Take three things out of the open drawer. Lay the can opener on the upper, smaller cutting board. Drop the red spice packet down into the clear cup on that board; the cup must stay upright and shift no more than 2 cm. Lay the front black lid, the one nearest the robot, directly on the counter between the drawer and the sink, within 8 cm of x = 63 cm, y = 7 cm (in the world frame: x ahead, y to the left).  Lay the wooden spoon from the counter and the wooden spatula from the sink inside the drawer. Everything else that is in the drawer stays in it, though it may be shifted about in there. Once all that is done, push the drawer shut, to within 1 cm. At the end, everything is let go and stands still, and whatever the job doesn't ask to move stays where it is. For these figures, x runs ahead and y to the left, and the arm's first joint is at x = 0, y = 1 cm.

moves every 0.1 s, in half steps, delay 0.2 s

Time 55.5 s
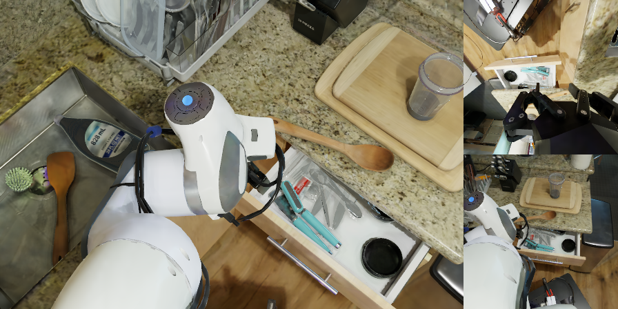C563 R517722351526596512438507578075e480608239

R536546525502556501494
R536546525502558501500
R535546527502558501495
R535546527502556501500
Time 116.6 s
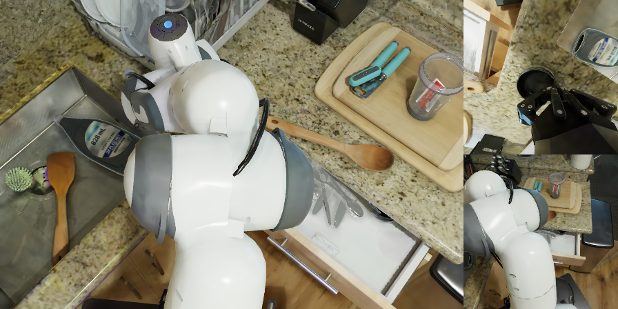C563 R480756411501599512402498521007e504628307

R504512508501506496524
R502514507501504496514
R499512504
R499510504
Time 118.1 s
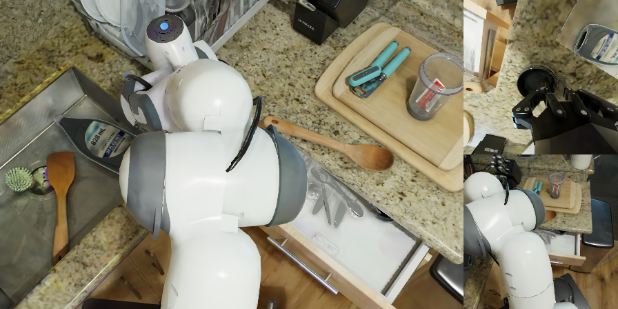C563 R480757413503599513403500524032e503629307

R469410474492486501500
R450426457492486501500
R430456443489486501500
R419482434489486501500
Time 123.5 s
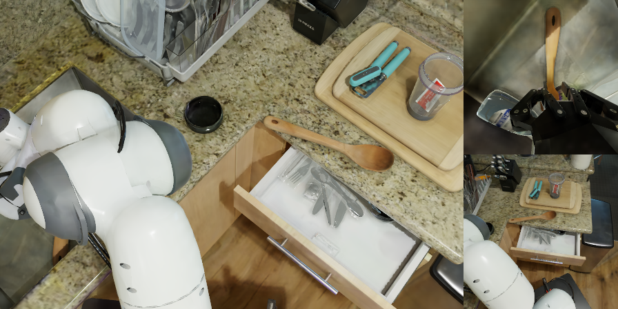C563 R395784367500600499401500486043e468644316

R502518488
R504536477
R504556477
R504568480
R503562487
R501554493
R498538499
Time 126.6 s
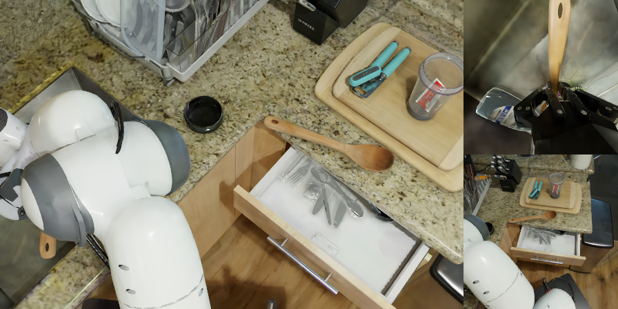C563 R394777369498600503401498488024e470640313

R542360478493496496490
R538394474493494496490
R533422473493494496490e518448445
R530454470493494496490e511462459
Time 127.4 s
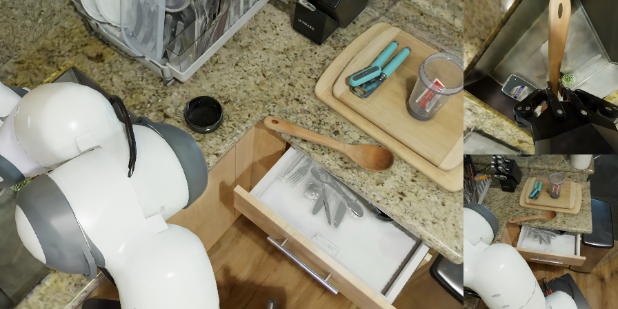C563 R397752370499600502401499488024e476626303

R521486478494496498490
R520484483495496496490
R517486489
R511490493
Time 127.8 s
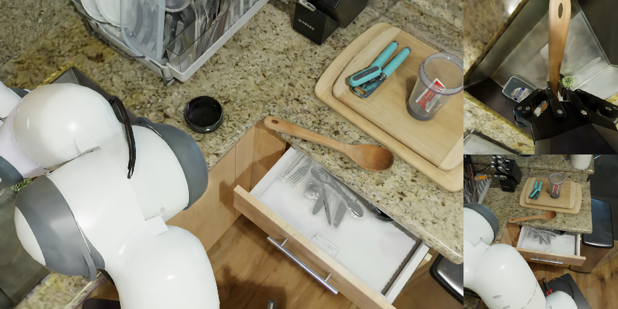C563 R398752368499600500401499487024e476625302

R503496497
hold
R496504499
R494504500
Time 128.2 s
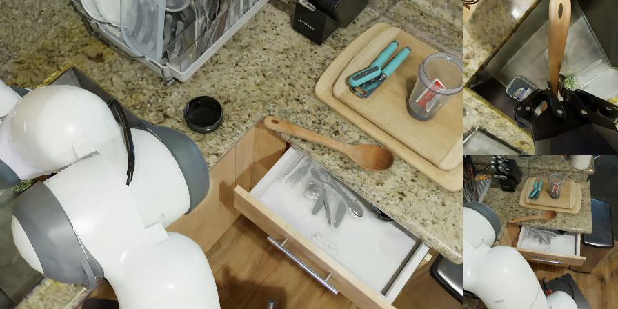C563 R400750367501600500401501486024e476624300

R494504500
R493504502
R494504500
R496504502
R496504502
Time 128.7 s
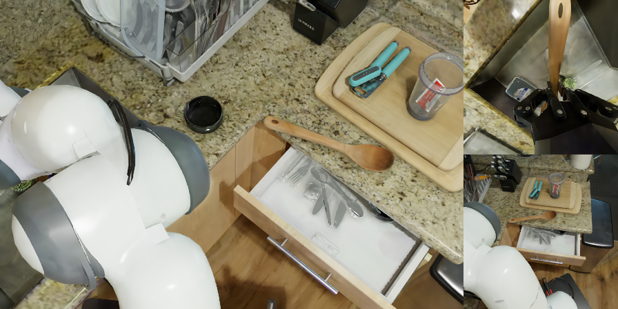C563 R400750367501600499401500486024e476624300

R496504502
R497504503
R496502505
R496500505
R495498506
R496498505
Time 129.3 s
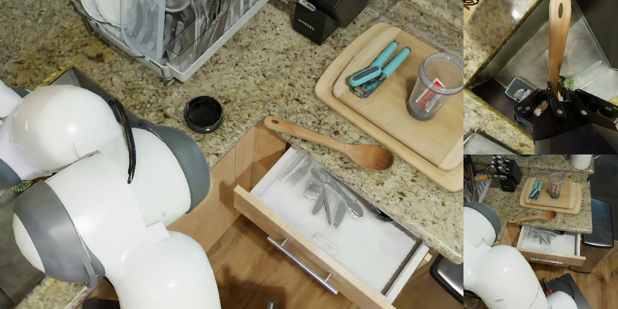C563 R400751367501600499401500486024e476624300

R497498503
hold
hold
hold
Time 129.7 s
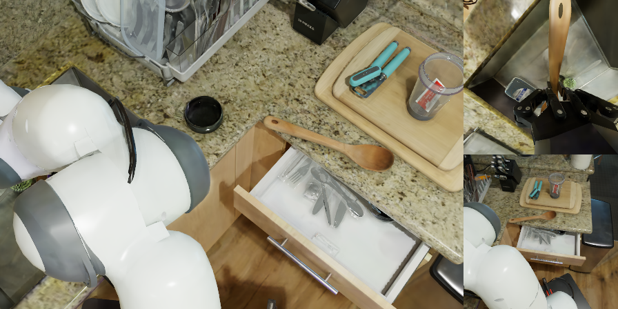C563 R400750368500600499401500487024e477624300

R514502499500506500490
R527502496500512500490
R553502493500522500490
R575502485500532500490
R591498480503538500490
R600494477504540501490
R604488473506542500490
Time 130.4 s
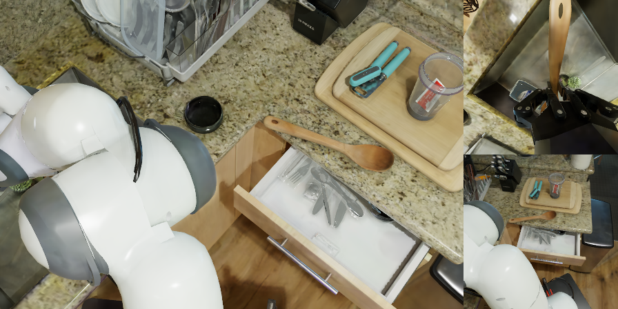C563 R407752368500600497400500498024e479623299

R607488473504542498490
R607486473505542497490
R607488475505542497490
R607488475507542498490
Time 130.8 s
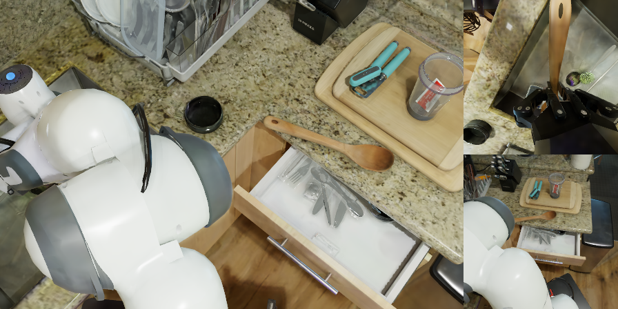C563 R420752366499600497402500517024e483619294

R607488475507544498490
R607488475507544498490
R607488475507544498490
R604488476507542498490
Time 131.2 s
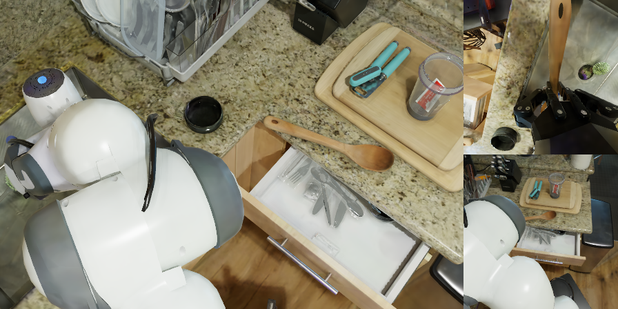C563 R433752364499600497407500536024e485615288

R604488476507542498490
R604490476505544497490
R604490476505544497490
R603488477507544498490
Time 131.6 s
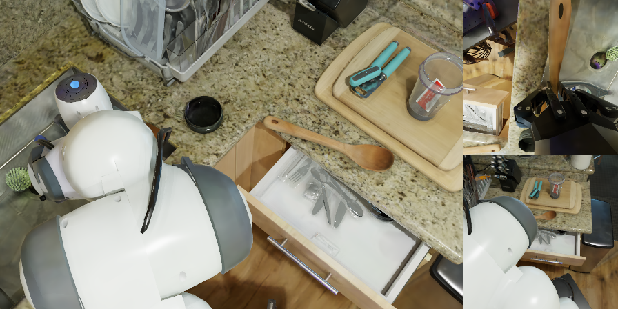C563 R447753362499600497416501554024e487612282

R602488479507544498490
R602488479507544498490
R602488476506542500490
R600490477506542500490
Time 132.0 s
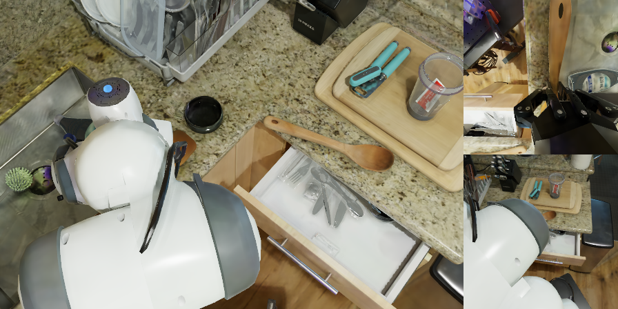C563 R460753360500600497428502569024e488610278

R600490477507542498490
R600490477505544497490
R599490476505544497490
R597490478506544500490
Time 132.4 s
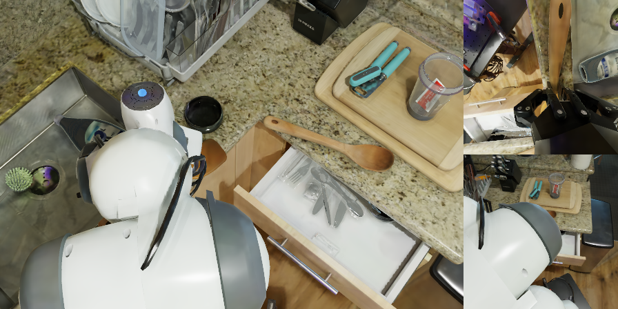C563 R474753358499600497443502582024e489609274

R597490478506544500490
R597490478506544500490
R596490479505544497490
R595490478505544497490
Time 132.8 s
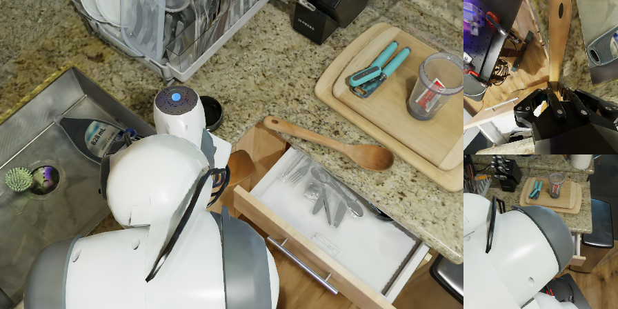C563 R488753356499600497460502592024e491608272

R595490478505542497490
R595490478505542497490
R595490478505542497490
R595492478505542497490
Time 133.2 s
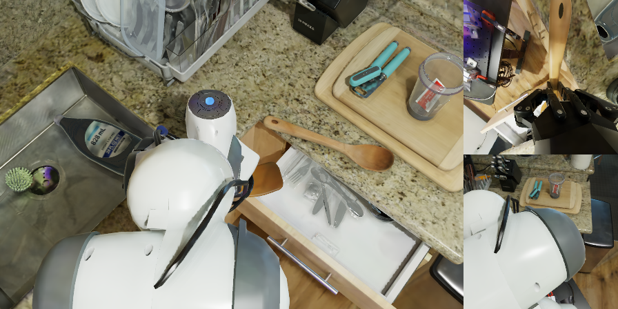C563 R501753354499600497479502598024e493608271

R595492478504542498490
R595492478504542498490
R595492478504544498490
R593494479504544498490
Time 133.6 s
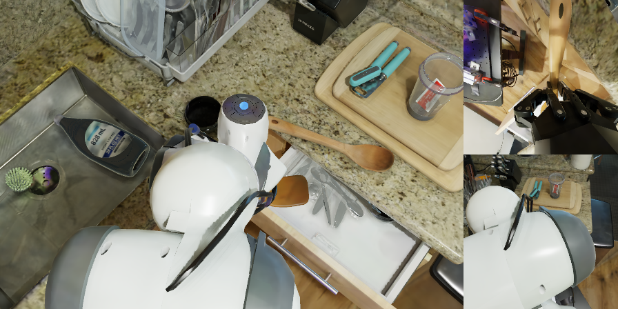C563 R515753352499600498499502600024e496608270

R592494484504542498490
R593494487503542497490
R593496489503542497490
R594498488503542497490
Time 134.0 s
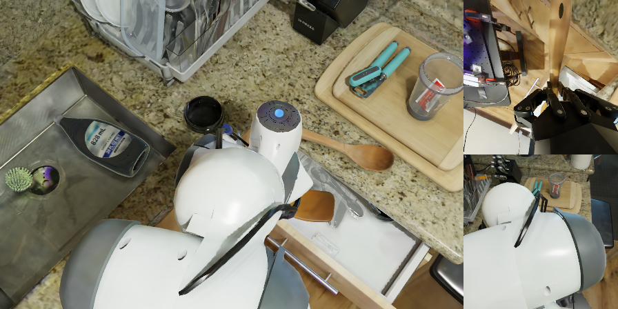C563 R528752349499600499519502598024e498608270

R597502488501542498490
R597504488500542497490
R598504489500540497490
R597506488500540497490
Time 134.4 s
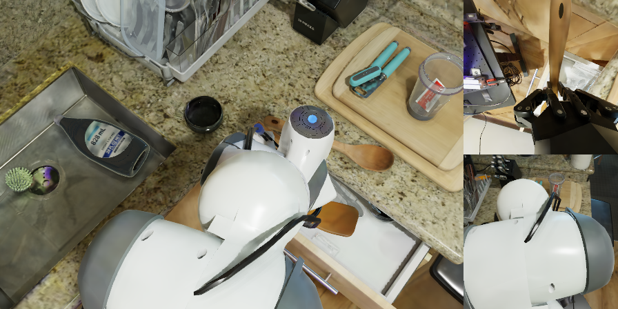C563 R541752347499600500538501592024e502608270

R597508488500540497490
R594518485498540499490
R591530485498540499490
R578548488498530499490
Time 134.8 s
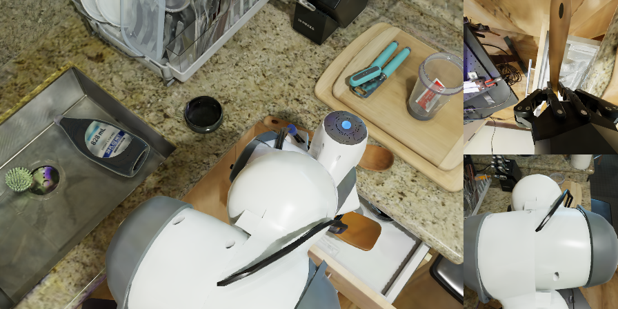C563 R556753345499600500557500582024e507610274

R569564490500518497490
R553580493500510497490
R541588492500506497490
R532592493
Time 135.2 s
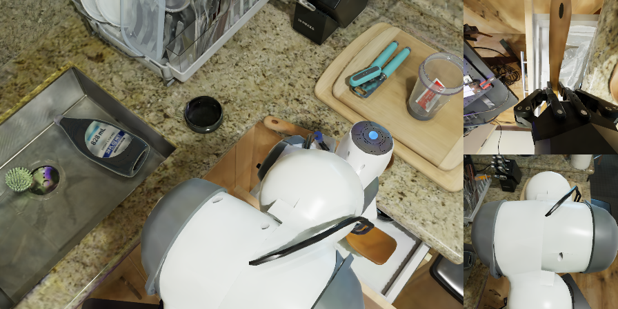C563 R564762343499600500565501576024e514614279

R529594493
R528590495
R528582495
R528564495
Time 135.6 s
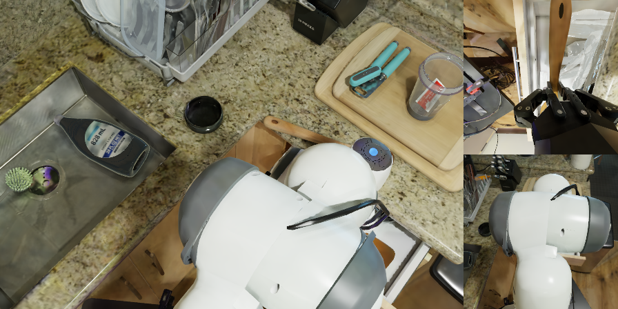C563 R565776343498600499566502575024e521620287

R527552496
R525540495
R524534494
R522528492
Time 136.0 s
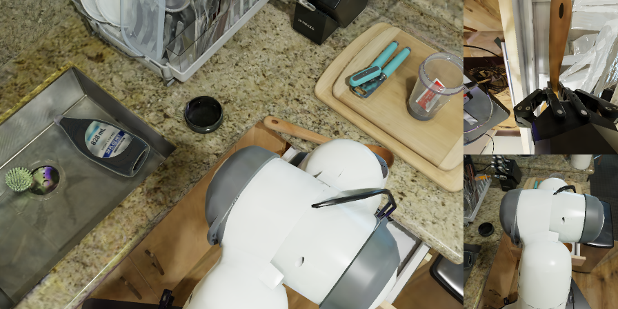C563 R567784342498600499567502575024e526625292

R522524492e506516518
R519516493e503512515
R518514494
R515514497
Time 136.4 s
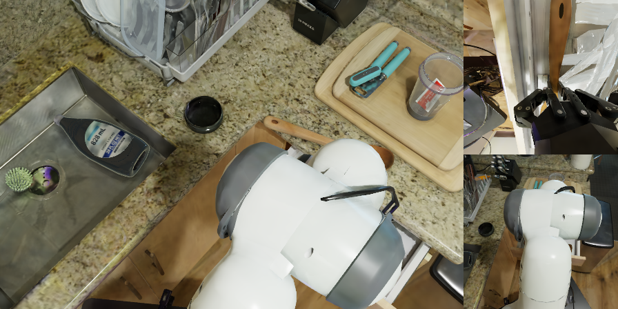C563 R568788342498600499566502575024e528628294

R513516498
R511512499
R510508498
R511502499
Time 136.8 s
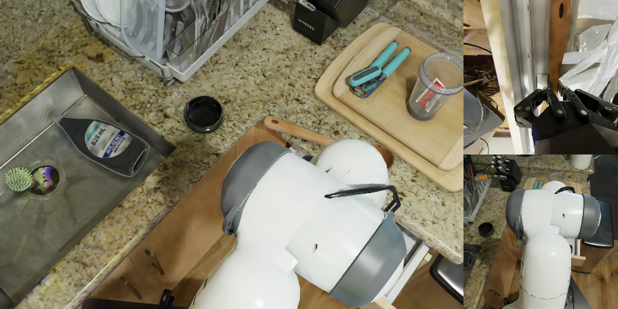C563 R568790342498600499566502575024e529629295

R511498499501500496514
R510496498501502496512
R511496496501502496512
R508496496501500496505
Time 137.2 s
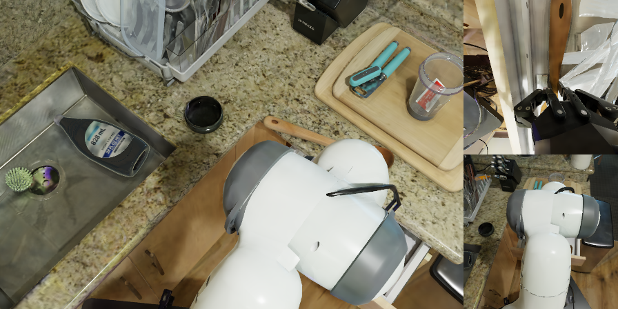C563 R568791342498600499566502575031e530630296

R504498495
R501498496
R497500495
R497500495
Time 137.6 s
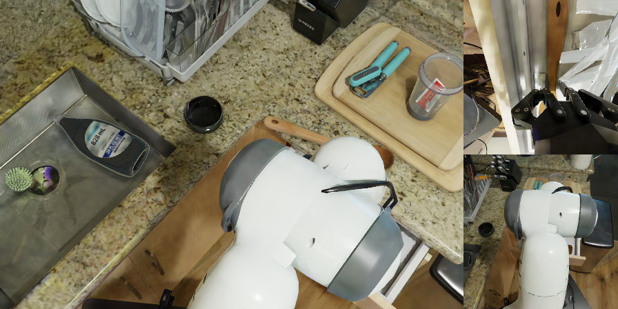C563 R570790342500600500566500575036e529630297

R497500495
R497498497
hold
hold
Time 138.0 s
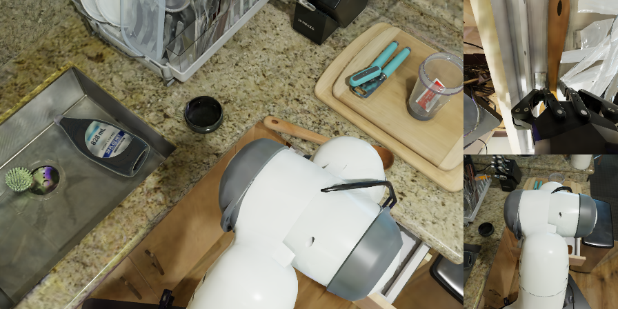C563 R570791342500600500566500575036e528630297

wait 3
R500484500
R500470500
R498430499
R497394497
R494356492
R492332491
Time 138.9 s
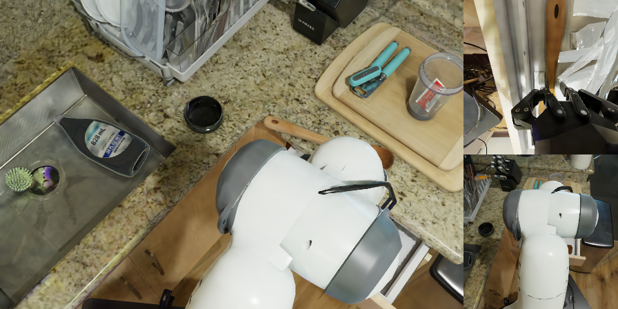C563 R570785343501600501566498575036e526626293

R489320491
R488320490
R488346505496498502500
R490374521494496500500
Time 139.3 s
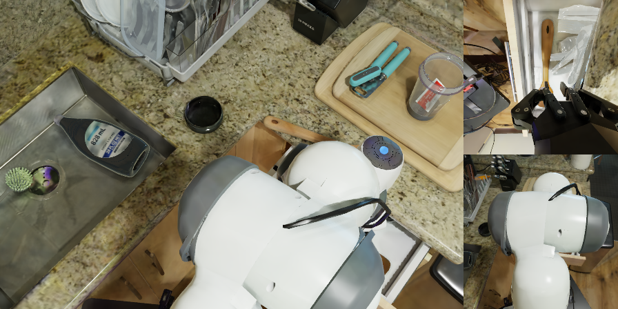C563 R570762345500600502566498575036e516616282

R494416542494490500500
R499446560493486499500
R504474576493484499500
R507490585493480499500
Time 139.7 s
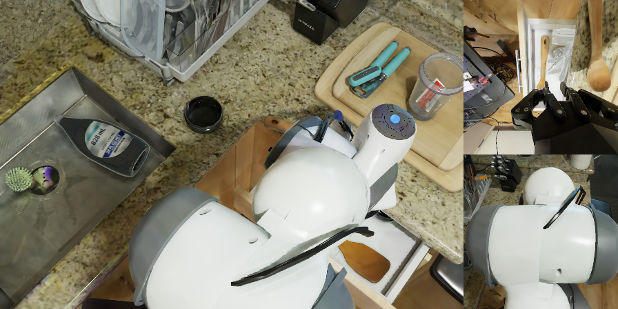C563 R568744350500600503563498578036e509610274

R510500590492478501500
R513508593490478499500
R517510595490478499506
R517510595490478499506
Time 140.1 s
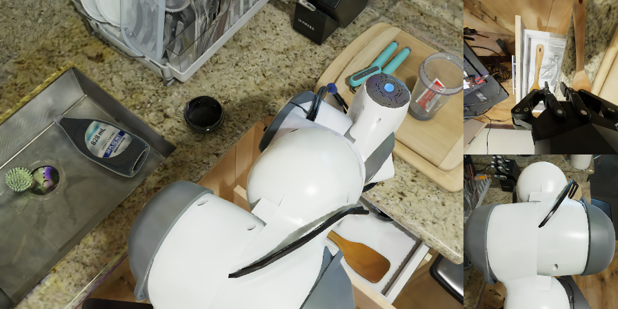C563 R566741362500600504555497584036e510612278

R517510570493484499500
R518510562493486499500
R519508555493486499500
R517506554493486499500
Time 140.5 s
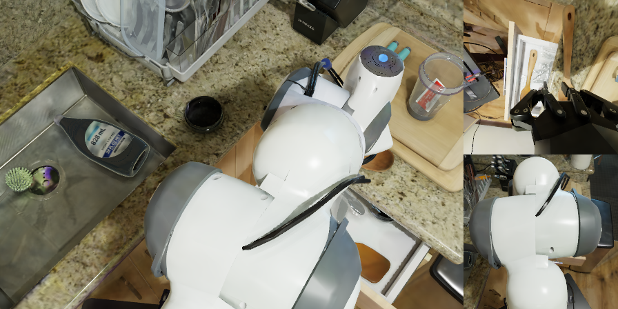C563 R566741374500600503547497588042e512615285

R517506545493488499500
R515508539493490499500
R515510531493492499500
R515510529491494498500
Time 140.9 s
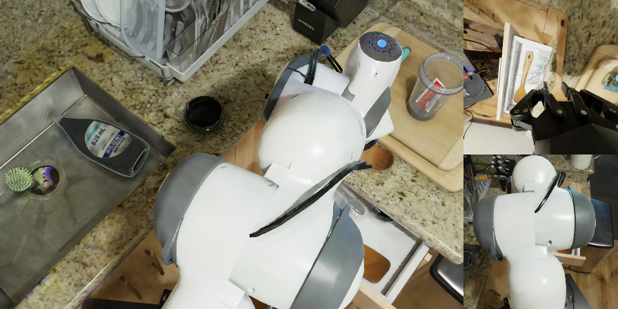C563 R566741380499600503542497591042e514618288

R515508526491494498500
R513508524493494499500
R513508524493494499500
R515508523493494499500
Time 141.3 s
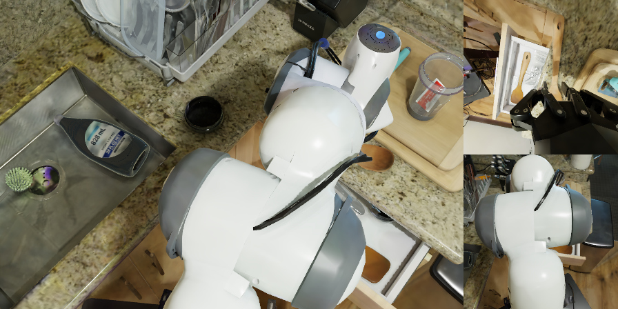C563 R566741384500600503540497592042e515619290

R514508517493496499500
R515508510493496499500
R515510504493498499500
R514510502493498499500
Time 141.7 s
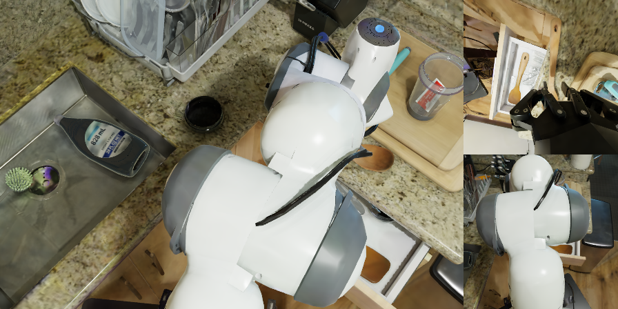C563 R566741387499600503538497593042e515620292

R514508502493500499500
R514508502493500499500
R513508503494500498500
R510506503
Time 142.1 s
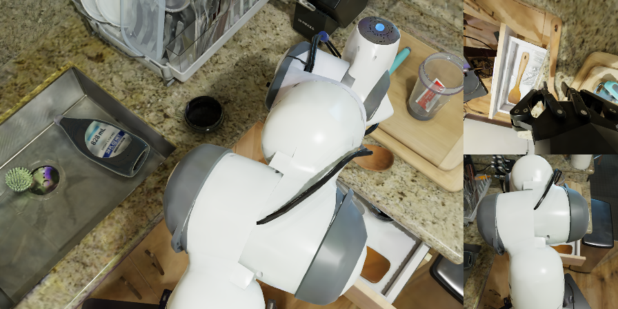C563 R567741386499600501537499593042e516621293

R506504502
hold
hold
hold
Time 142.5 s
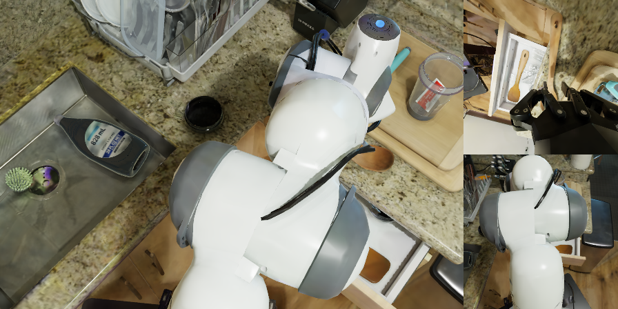C563 R568742387500600500536500593042e517622294

R497498497
R498498496
R498498496
R498498496
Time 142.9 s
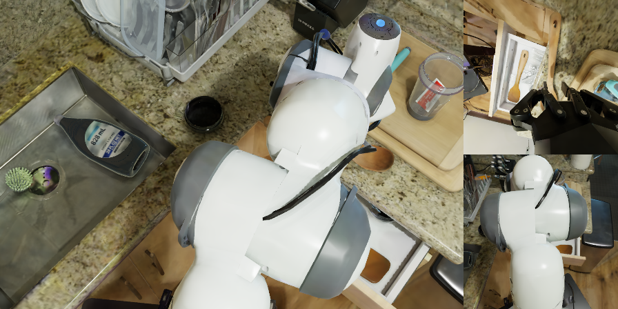C563 R568742387500600500537500593042e517622294

R498498496
R498498496
R498498496
R496512499500502500500
R493524502500504500500
R489552507500506500500
R488574514500508500500
R494586516503506500500
R499590517
R503576515
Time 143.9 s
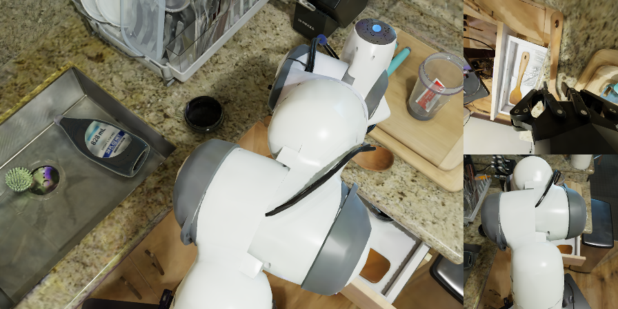C563 R566749387499600498540502591042e518624296

R502560513
R504536514
R504520514
R504510514
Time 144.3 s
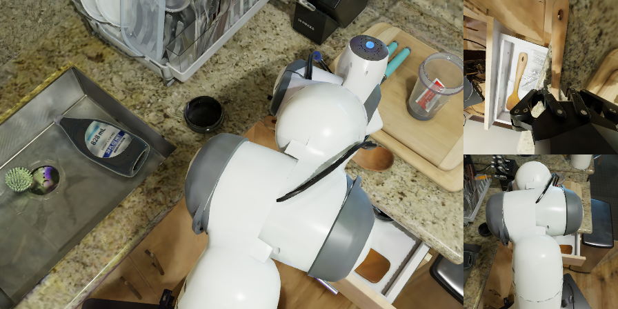C563 R566758387498600498541502591042e520628300

R504506514
R504506514503502497460
R502508510503502497460
R502508507501502498462
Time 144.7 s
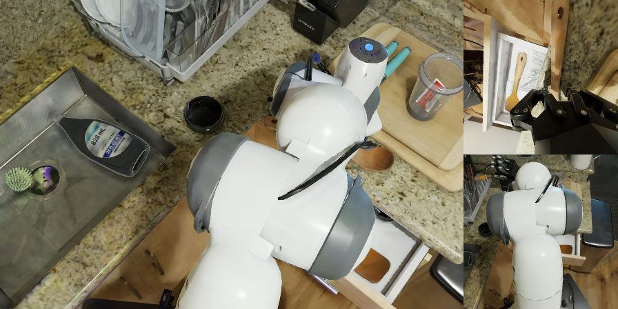C563 R566758388499600499541501591038e521628300

R503506503500500497472
R501488498498498499479
R501470496498498499480
R495448488500500500480
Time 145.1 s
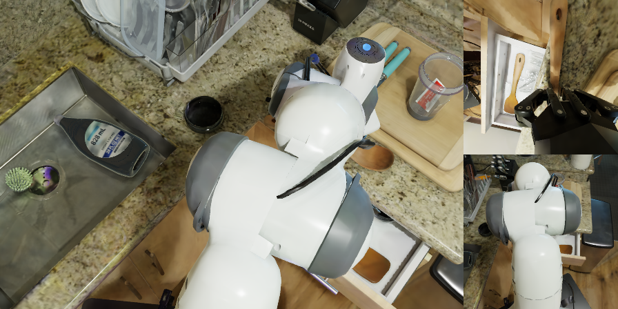C563 R566759389500600500541500591021e520628300

R487428478
R482426472
R478432464
R477452465
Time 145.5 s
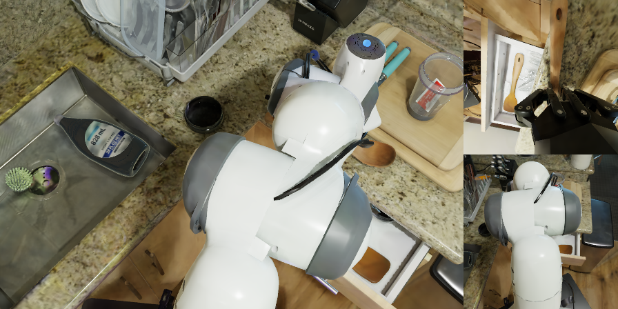C563 R566754390501600501541498591021e519627299

R480468468
R482480472
R485484474
R485484477
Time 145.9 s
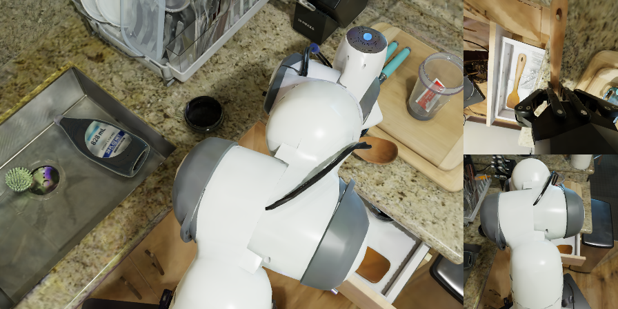C563 R565749388501600502541498591021e517624296

R489484483
R492486488
R495490493
R497496497
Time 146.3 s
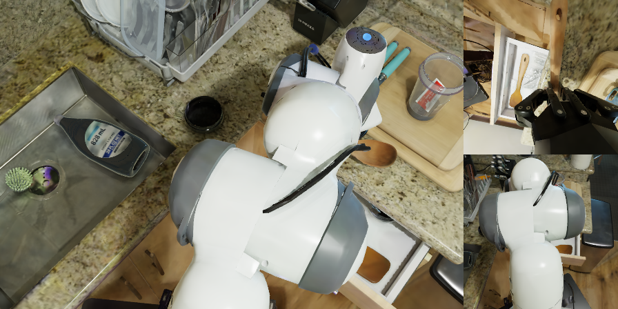C563 R564748385500600500541500591021e516622295

hold
R500504503
R502506504
R502504504
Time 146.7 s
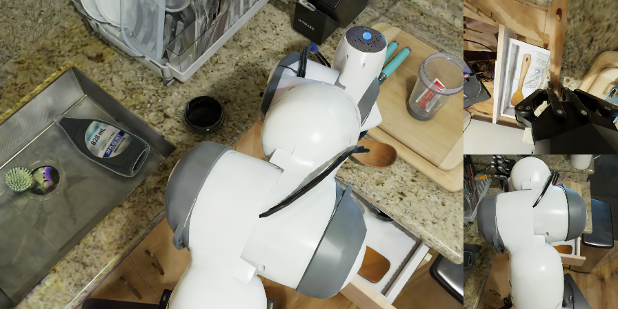C563 R563747385500600500542500591021e516621294

R502504504
R503504505
R503504505
R503504505
R503504505
R505504491
R507504480500504500490
R512506455500508500490
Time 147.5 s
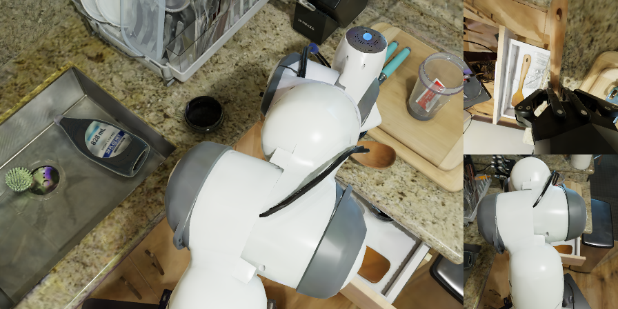C563 R563747385499600500542501591021e516621294

R514506431501514498490
R515502414501516498490
R512496405503518497490
R509490403503520497490
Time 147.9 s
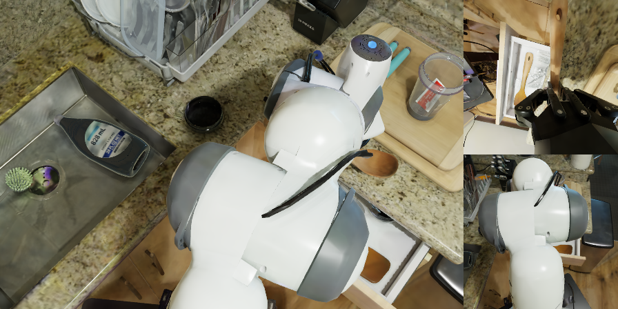C563 R566750376499600498547502588021e516620291

R506490403505520497490
R503490403505520497490
R504492402505520497490
R504494402503520497490
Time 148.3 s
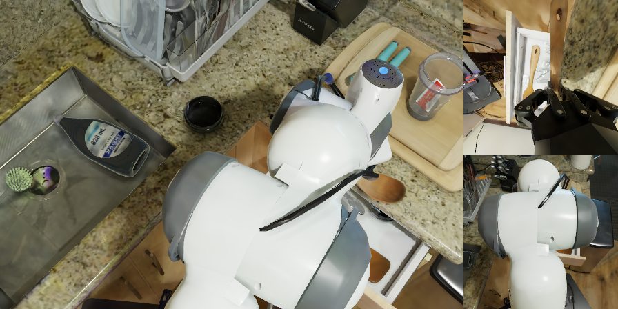C563 R568751365498600498554502584021e515617286

R505496405503520497490
R504508412503520497490
R503520416504518495490
R500540432504514495490
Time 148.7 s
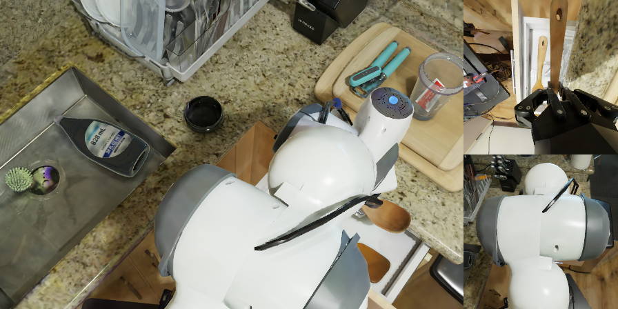C563 R570752352498600498561503579021e514614281

R497556445505508497490
R494568464504504498490
R494578479
R498586490
